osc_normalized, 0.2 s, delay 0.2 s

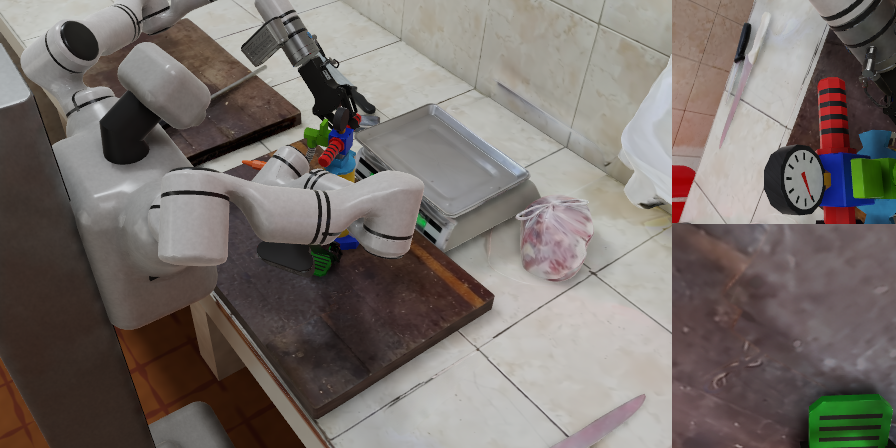R 298 -47 52, 35 21 -91, -52 85 0, 49. L 398 7 277, 13 -74 -65, -35 58 -73, 20. Camera -221 -833 1010, 42 60 -68, 82 -58 0

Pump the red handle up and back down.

[0.000, 0.000, 0.000, 0.000, 0.000, 0.000, -0.17, 0.003, 0.000, 0.050, -0.003, 0.009, -0.002, 0.81]
